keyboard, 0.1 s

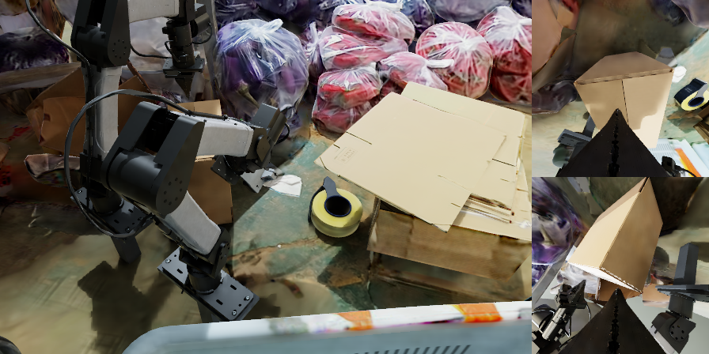R -109 641 688, -48 64 60, -50 37 -78, 0. L -214 620 933, 0 100 -9, 100 0 1, 0. Camera 929, 0 71 70, 100 0 0

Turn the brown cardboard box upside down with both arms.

R> d2 f9 s2 i1 e1 L> a2 f5 w14 q1
